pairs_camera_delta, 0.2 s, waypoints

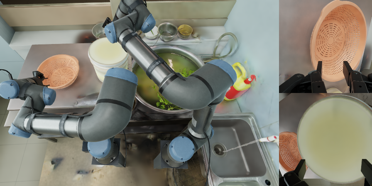R -155 -319 914, -43 34 83, 86 44 27, 88. L -552 -65 928, -10 -17 98, -17 -97 -18, 36. Camera 1202, 1 -47 -88

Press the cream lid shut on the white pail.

R: position x=-14 y=+10 z=+16 rotation rx=-0.5 ry=+0.0 rz=+0.1 grip=-40 | L: position x=+0 y=+0 z=+0 grip=+1
